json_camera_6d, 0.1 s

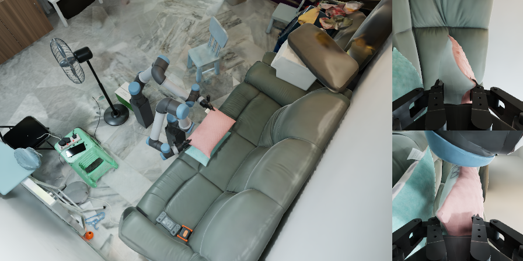R -37 93 2357, 86 -45 23, 0 -46 -89, 30. L 167 -174 2481, 69 64 -34, -2 -46 -89, 30. Camera 2771, 0 -45 -89
{"right": {"position": [-0.037, 0.093, 2.357], "rotation": [-0.507, -0.767, 0.393, -0.003, -0.455, -0.890], "gripper": 0.030}, "left": {"position": [0.167, -0.174, 2.481], "rotation": [0.728, -0.615, 0.302, -0.018, -0.458, -0.889], "gripper": 0.030}}

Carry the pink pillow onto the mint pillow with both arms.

{"right": {"position": [-0.043, 0.097, 2.358], "rotation": [-0.508, -0.767, 0.392, 0.000, -0.455, -0.890], "gripper": 0.000}, "left": {"position": [0.161, -0.166, 2.483], "rotation": [0.730, -0.614, 0.301, -0.013, -0.453, -0.891], "gripper": 0.000}}
